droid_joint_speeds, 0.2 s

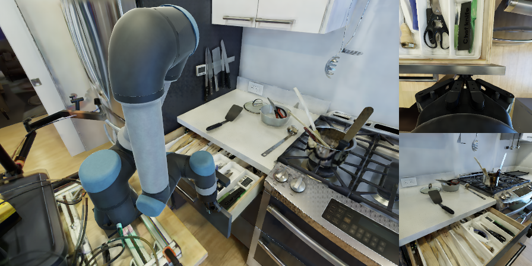R joints -243 -63 156 -186 -84 -63, 275 -181 -63, 12 0 -99, 0 -100 0, 1. Camera -62 -504 641, 55 60 -58, 72 -69 -3

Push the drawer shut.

[0.05, 0.01, -0.04, 0.03, 0.00, 0.05, 0.99]
